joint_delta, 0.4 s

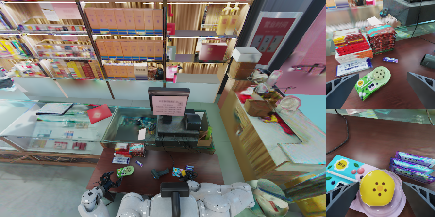R joints -55 -32 -11 -116 73 -9 -56, 319 -154 17, 70 10 -71, 14 -99 0, 67. L joints 123 -80 -154 -121 2 29 -84, 249 412 216, 75 -31 -59, -37 -93 1, 90. Camera -67 49 1290, 70 0 -72, 0 -100 0

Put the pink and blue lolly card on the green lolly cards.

R510520505466505514493459
